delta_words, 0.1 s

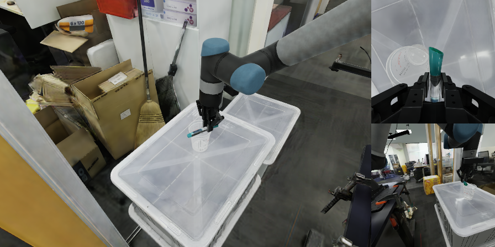R 55 552 552, -5 100 -7, 53 -3 -85, 18. Camera 713, -3 70 72, 100 5 0

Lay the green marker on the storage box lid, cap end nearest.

R right 59 down 2 away 53 tipnear 3 cw 33 tipright 2 close 18
